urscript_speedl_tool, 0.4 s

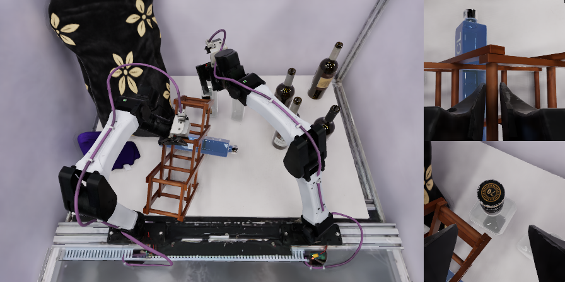R -13 708 662, -38 49 79, 90 0 43, 84. L -107 744 424, 80 59 -7, -21 17 -96, 12. Camera 968, -2 87 49, 100 3 0

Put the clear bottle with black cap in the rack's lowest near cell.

speedl(in_tool([0.002, 0.002, 0.113, -0.02, 0.00, 0.00]), a=5) # right
rq_move(0) # right
speedl(in_tool([0.000, 0.000, 0.000, 0.00, 0.00, 0.00]), a=5) # left
rq_move(255) # left
